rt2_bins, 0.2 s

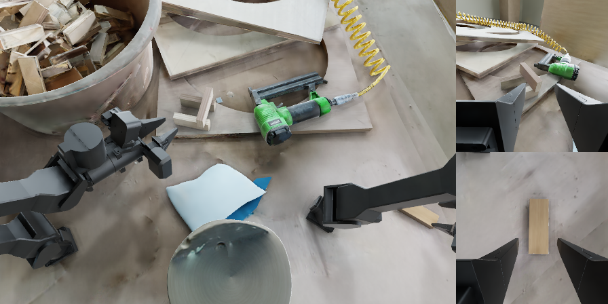R -39 -556 61, 26 32 -91, 78 -63 0, 51. L 210 34 141, 57 -77 -27, -77 -62 14, 39. Camera -105 -52 715, 38 -6 -92, -12 -99 2

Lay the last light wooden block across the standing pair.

0 129 129 119 128 127 126 103 128 128 128 128 128 128 140
